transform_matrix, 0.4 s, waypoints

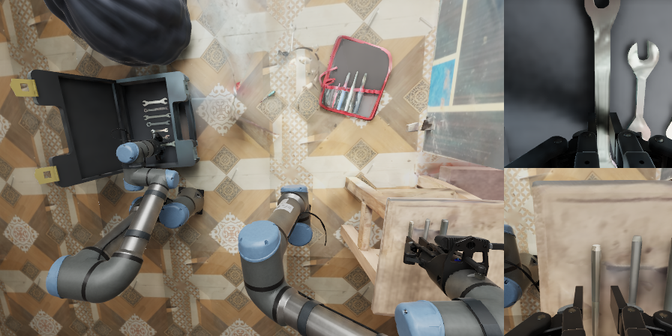R 193 -534 555, 0 0 -100, 11 -99 0, 26. L 287 424 26, 0 0 -100, 98 20 0, 13. Camera 470 -143 1175, -21 9 -97, 10 -99 -12
right matrix: 0.994 0.111 -0.005 0.193 0.111 -0.994 -0.003 -0.534 -0.005 0.003 -1.000 0.555; gripper: 0.026
left matrix: -0.197 0.980 0.002 0.287 0.980 0.197 0.002 0.424 0.001 0.002 -1.000 0.026; gripper: 0.013

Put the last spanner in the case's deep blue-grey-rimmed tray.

right matrix: 0.994 0.108 -0.004 0.193 0.108 -0.994 -0.001 -0.534 -0.004 0.001 -1.000 0.554
left matrix: -0.197 0.980 0.002 0.286 0.980 0.197 0.002 0.424 0.001 0.003 -1.000 0.023; gripper: 0.028
